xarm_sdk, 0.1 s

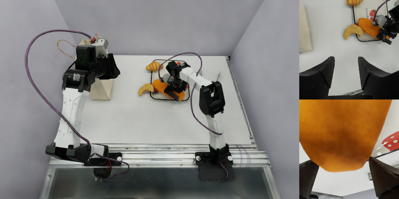R 396 -150 46, 7 -6 -100, 83 -55 9, 87. L 323 218 366, 76 -31 -58, -17 -94 28, 40. Camera -168 64 963, 50 -1 -87, -1 -100 1
right.set_servo_cartesian([396.0, -150.3, 46.2, 174.7, 0.4, 56.1])
right.set_gripper_position(850)
left.set_servo_cartesian([323.4, 218.4, 365.5, 153.9, -50.1, 10.2])
left.set_gripper_position(393)

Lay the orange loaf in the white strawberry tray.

right.set_servo_cartesian([394.1, -147.6, 40.4, 175.3, -0.4, 55.1])
